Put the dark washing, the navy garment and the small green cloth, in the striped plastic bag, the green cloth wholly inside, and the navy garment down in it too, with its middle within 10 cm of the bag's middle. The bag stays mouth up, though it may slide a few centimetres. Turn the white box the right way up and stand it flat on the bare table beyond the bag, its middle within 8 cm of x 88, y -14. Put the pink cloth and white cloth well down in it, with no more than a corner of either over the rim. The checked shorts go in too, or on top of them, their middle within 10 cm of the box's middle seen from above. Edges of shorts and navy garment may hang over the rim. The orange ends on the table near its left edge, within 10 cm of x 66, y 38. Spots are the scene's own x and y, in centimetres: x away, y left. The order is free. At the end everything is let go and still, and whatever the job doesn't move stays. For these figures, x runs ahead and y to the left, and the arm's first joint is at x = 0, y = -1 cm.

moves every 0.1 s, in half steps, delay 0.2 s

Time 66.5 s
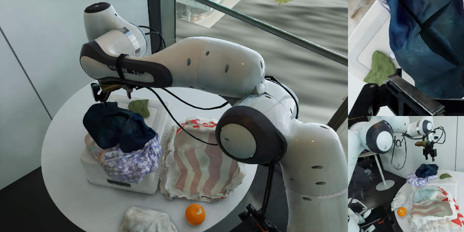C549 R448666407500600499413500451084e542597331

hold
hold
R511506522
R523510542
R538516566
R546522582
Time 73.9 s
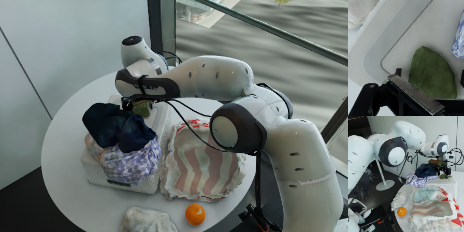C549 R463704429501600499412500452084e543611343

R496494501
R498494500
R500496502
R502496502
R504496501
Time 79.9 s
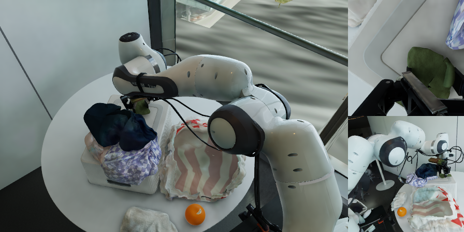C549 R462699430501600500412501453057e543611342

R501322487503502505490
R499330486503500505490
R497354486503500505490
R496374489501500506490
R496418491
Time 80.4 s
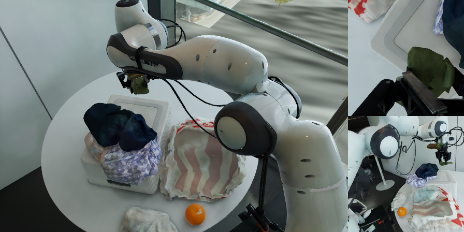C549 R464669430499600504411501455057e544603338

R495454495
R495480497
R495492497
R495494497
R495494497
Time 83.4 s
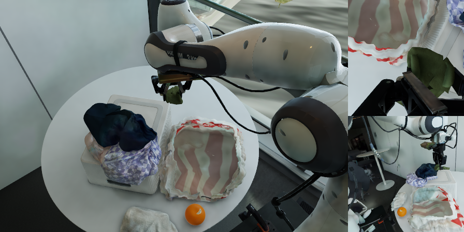C549 R497666412500600496401499483056e563577315

R586528452508524498490
R588530449506526499490
R595534446506528501490
R581528455506522501490
R582532454508522500490
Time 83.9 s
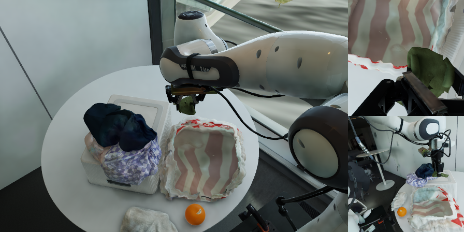C549 R510672405500600496400500494056e567573307

R582538452508524498490
R588548449508526498490
R569536457506520501490
R563546460506520501490
R560556463506518501490
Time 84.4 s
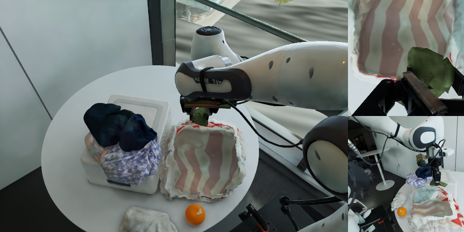C549 R522680399501600497400501505056e570570300

R560566465508520500490
R555580468506518501490
R547586472506516501490
R536584478506514499490
R526590486506512499490
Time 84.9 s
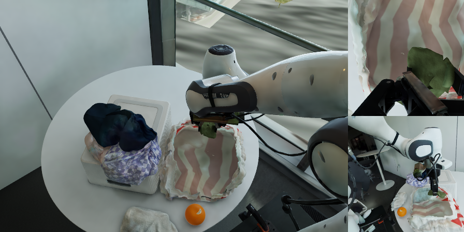C549 R530692394500600497401500512056e571570298

R521596492506510499490
R520592498506508499490
R520596498504508497490
R518598500504506497490
R516590501504506497490
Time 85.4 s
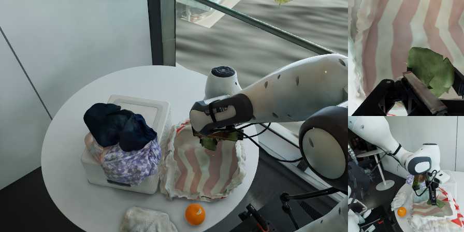C549 R531707392499600498401499516056e570572305

R516592501505506497490
R515586501505506497490
R514578499505506497490
R510566498504506497490
R508554498504504499490
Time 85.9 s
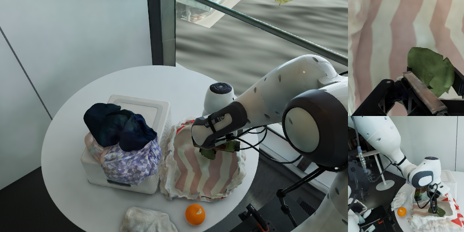C549 R532724392499600498402500518056e569577317

R506542501506504499490
R507532503506504499490
R507526503505504497490
R507522503505502497490
R507520503505502497490
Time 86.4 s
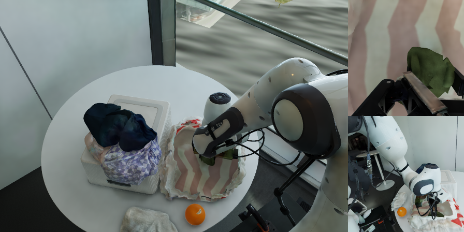C549 R533733392499600498402499519056e568581324

R507520503505502497490
R507522503504504497490
R507516503
R507510503504504499526
R507504503506502499526
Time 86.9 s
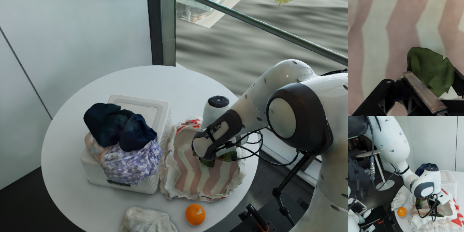C549 R533737392499600497402500519056e567583327

R508500500506502499526
R508500500506502499518
R510500500505502497509
R509500496
R507500493
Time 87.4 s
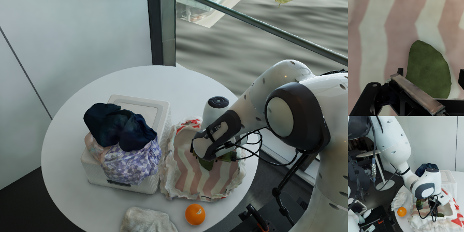C549 R533738393499600498402500519081e567584328

R502498491
R503496493
R502494498
R502494500
R502494500
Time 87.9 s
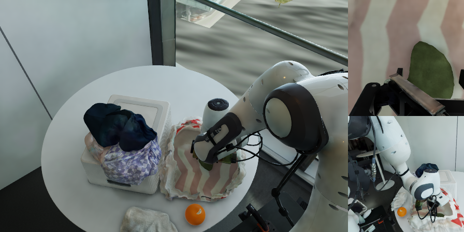C549 R533739392500600500402500520081e566584327

R502494500
R502494500
R502496498
hold
hold
hold
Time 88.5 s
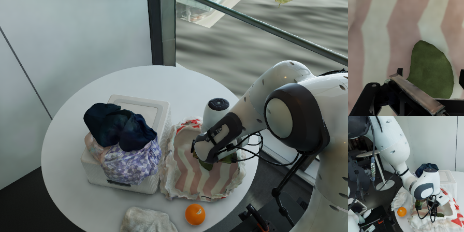C549 R534738392500600500402500520081e566583326

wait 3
R500472500
R500442500
R500396500
R497360496498498502500
R498338492
R502328489498494502500
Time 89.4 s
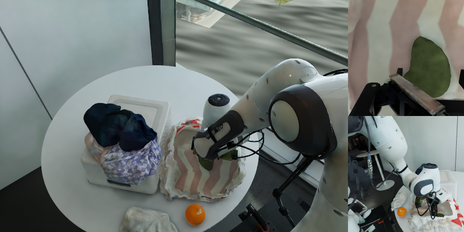C549 R534731393501600501402501521081e567580321

R497330486498492502500
R489336488498490502500
R464346493496486503500
R443354502497482505500
R413370512495478505500
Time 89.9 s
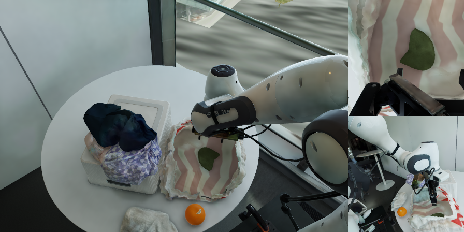C549 R533700393502600501402502518081e570571301

R389386517495474505500
R370402523495470505504
R356416526493468506500
R365434528493468506505
R378452533491470504500
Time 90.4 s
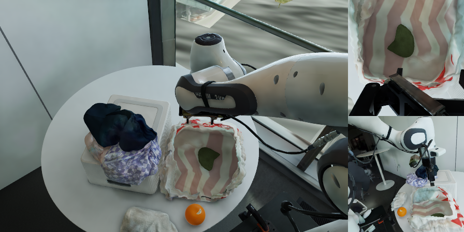C549 R518676394502600503400502506083e570569292

R389466535493472504500
R419482535492480502500
R417486533492480502500
R413486532492478502500
R399482533494474501500
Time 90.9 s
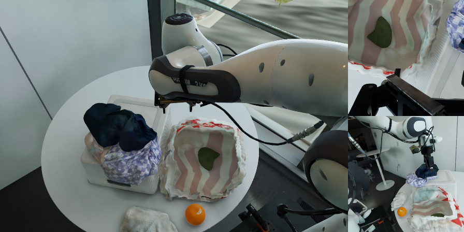C549 R500665396501600503400501492087e567570298

R414488530495478503500
R410494531495478503500
R408498531494476501500
R397498534494474501500
R412502528492478502500
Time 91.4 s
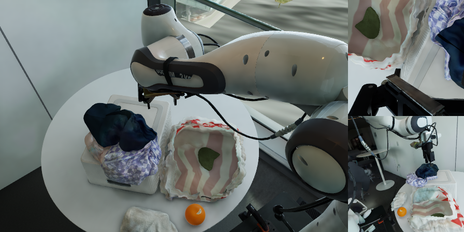C549 R487661398501600503402501481087e563573305

R408506529492478502500
R405510534492476502500
R395510536495474503500
R410512531493478504500
R408516531493480504500
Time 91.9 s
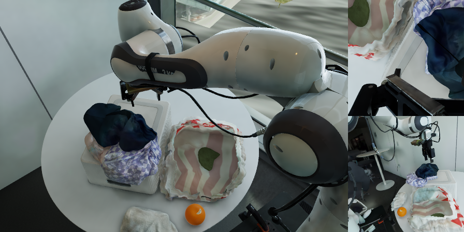C549 R472660401502600503405502469087e557578314

R412516530493480504500
R414516530495480503500
R420518527495480503500
R434518526492482502500
R448524523492486502500
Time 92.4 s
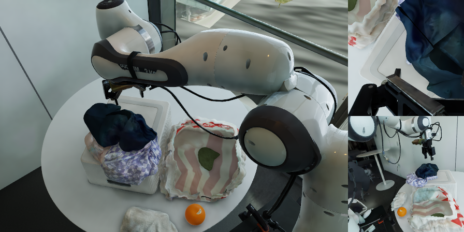C549 R458660403501600503409502460087e549586322

R460528523493490504500
R468532521495492503500
R475532517495492503500
R477532515495492503500
R476530513495492503500
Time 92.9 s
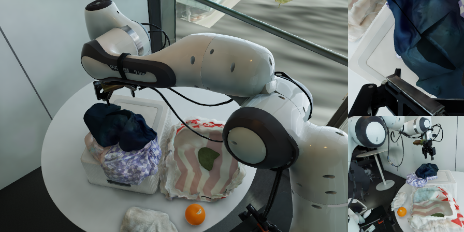C549 R452663405501600502411502455087e544592326

R476530513495492503500
R478526513496492503500
R482522512496494503500
R486518511496494503500
R486514513496494503500
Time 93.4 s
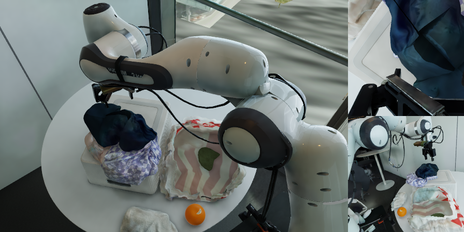C549 R450666405502600501412502453087e542594328

R488514513496494503500
R488514513496496503500
R490516510496496503500
R493512506
R494506501
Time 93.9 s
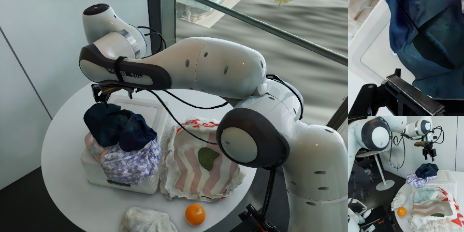C549 R449667406501600501412502452087e541595329

hold
R502494498
R504494497
R505496497
R505498497
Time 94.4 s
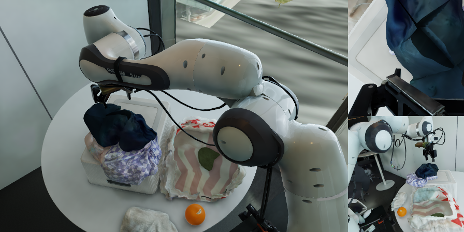C549 R447668407500600500413500451087e541597330

R506500499
R506500499
R505500497
R504500497
R503500495
R503500495
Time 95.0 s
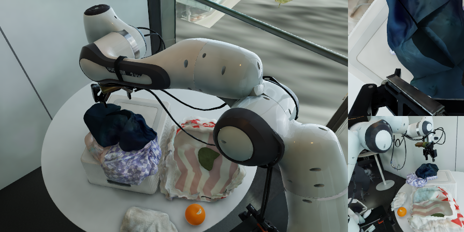C549 R448668407500600500413500451087e541597330

R504500497
R504500497
R504498497
hold
hold
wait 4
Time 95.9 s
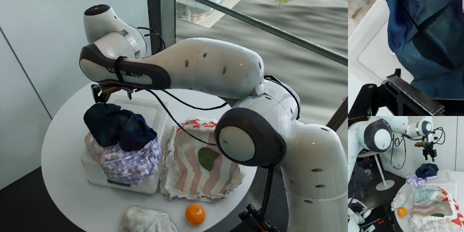C549 R448667406501600500413501451087e541596330

hold
R500526508
R500550512
R502576518
R502586522
R500574520
R495566517
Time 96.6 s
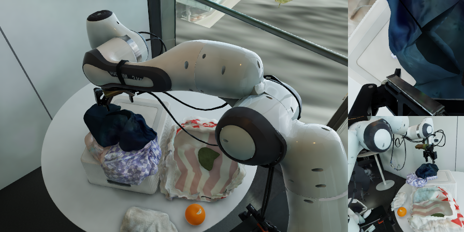C549 R450673407501600500413501451087e542597330

R493556514
R490548512
R492534512
R492532512
R492528512
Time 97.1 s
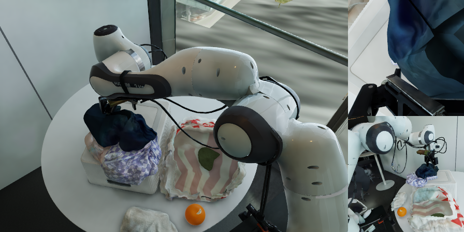C549 R450684408501600499412500452087e542598332

R492532512
R495534513
R495536513
R495536515
R495534515
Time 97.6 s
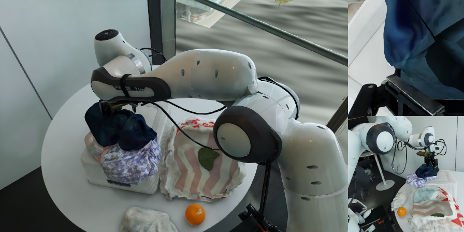C549 R450687408500600499413500451087e542599332

R493526516502498500460
R493520516502498500460
R493520514502498500460
R494522511502498500460
R494524509502498500460
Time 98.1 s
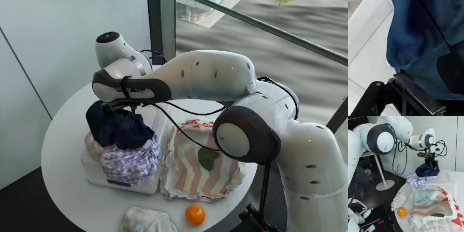C549 R450688408500600499413499451072e541599333

R494524509502498500460
R493524507502498498460
R493524507500498498460
R493524506500498498460
R493524506500498498460
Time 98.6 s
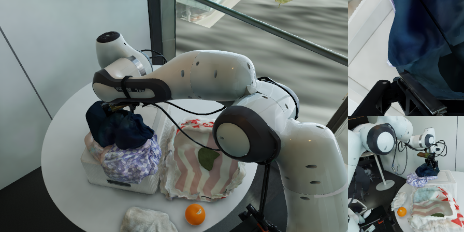C549 R450688409500600500413499451063e542599333

R493524506
R493524506
R493524506
R493524506
R493522506
R493522506
R493522506
R493522506
R493522506
R493522506
R493522506
R493522506
R493496506
R493468506
R493426506
R493384506
R492352502
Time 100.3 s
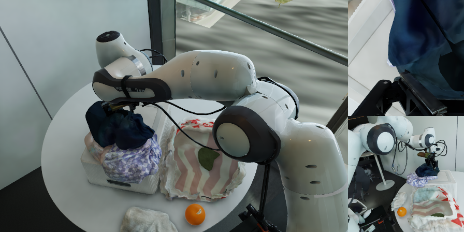C549 R450687409500600500413500451061e541599333

R491334498500500500490
R489346494
R488366492
R486414493
R487452495
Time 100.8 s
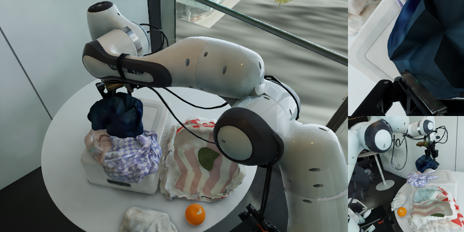C549 R451664410502600501413502451061e541597330

R487480497
R487492497
R487494497
R487492497
R488490500
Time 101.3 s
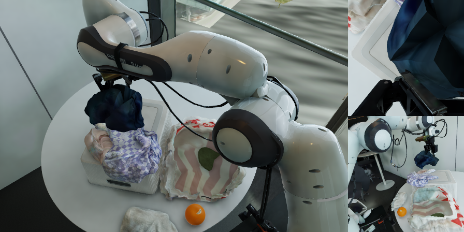C549 R451657410502600501413502451060e540597330

R490488502
R495490503
R499494504
hold
hold
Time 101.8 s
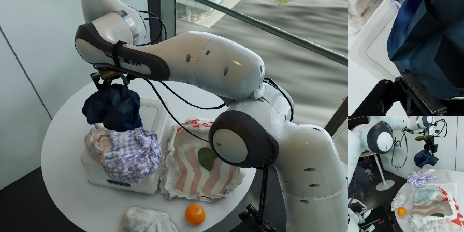C549 R449656409501600500413500451059e539599330

hold
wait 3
R526500488500508500490
R553500481500514500490
R582500471500522500490
R603496464502526500490
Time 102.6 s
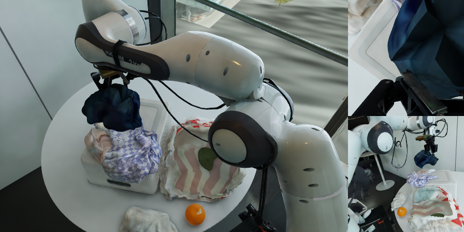C549 R450656410500600499413500452058e540598330

R615494456504528499490
R620494449506530499490
R621498444505530497490
R623502442505530497490
R621504442505530497490
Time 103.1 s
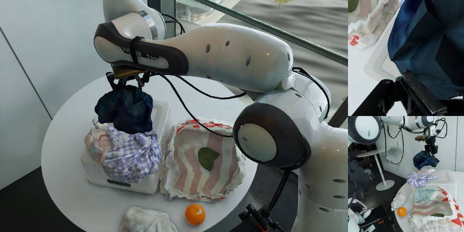C549 R465655406499600498406499465058e551585322

R619506445506530499490
R619506445506530499490
R617508445506530501490
R615508446506530501490
R613508446506530501490
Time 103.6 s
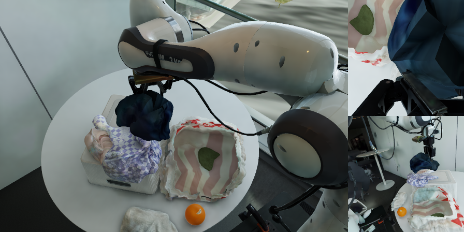C549 R482655400500600497402500478057e560576310

R611512446506530499490
R610516449506530499490
R608518449506530499490
R606522451506530499490
R606526451508530500490
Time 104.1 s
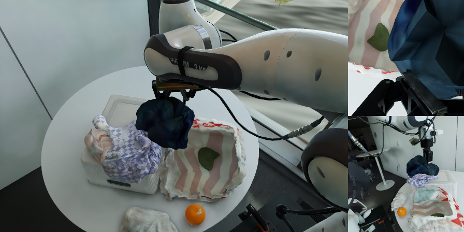C549 R500656393500600497400500494057e567570297

R604528452508530500490
R601538455508528500490
R597546457508528498490
R590550461508526498490
R579564467506524499490
